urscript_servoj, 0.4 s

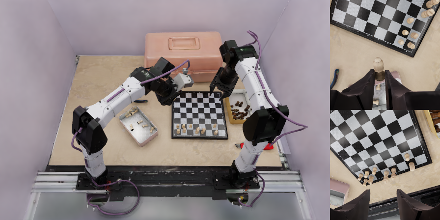R joints 10 105 110 -86 0 40, 331 -219 212, 14 4 -99, -50 -86 -10, 40. L joints -43 105 102 -56 13 22, 307 -10 198, 21 -51 -84, -93 -37 -1, 16. Camera -162 13 956, 49 0 -87, -1 -100 0
servoj([0.1769, 1.8339, 1.9226, -1.5012, -0.0028, 0.7037]) # right
rq_move(141) # right
servoj([-0.7428, 1.8359, 1.7866, -0.9691, 0.2260, 0.3887]) # left
rq_move(211) # left

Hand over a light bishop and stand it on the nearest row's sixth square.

servoj([0.0712, 1.8626, 1.8710, -1.5852, -0.4560, 1.4208]) # right
rq_move(172) # right
servoj([-0.7784, 1.9372, 1.5303, -0.2064, 0.5519, 0.3835]) # left
rq_move(230) # left
